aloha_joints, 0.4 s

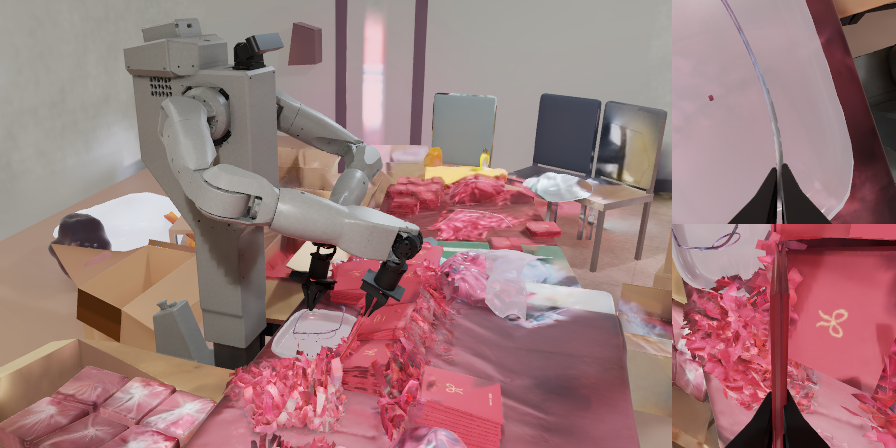R joints -75 -51 95 76 -1 -23 96, 568 -347 197, -42 -3 -91, 91 3 -42, 6. L joints 59 24 -103 -103 25 49 30, 333 -143 70, -11 -34 -93, -95 31 0, 3. Camera 952 -1661 925, -31 89 -34, 94 34 0
[1.028, 0.416, -1.792, -1.800, 0.444, 0.847, 0.527, 0.03, -1.314, -0.891, 1.652, 1.328, -0.014, -0.394, 1.674, 0.06]

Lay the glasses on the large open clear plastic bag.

[0.966, 0.417, -1.757, -1.761, 0.346, 0.821, 0.575, 0.01, -1.284, -0.791, 1.654, 1.156, -0.019, -0.321, 1.655, 0.03]
